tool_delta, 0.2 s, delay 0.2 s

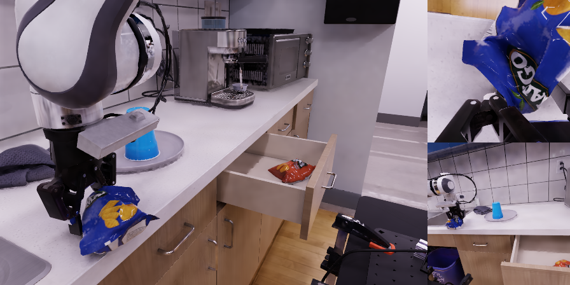R -205 299 420, 1 100 0, -34 0 -94, 57. Camera 317, 0 36 93, 100 0 0

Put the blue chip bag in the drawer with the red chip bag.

R509499494500499500501
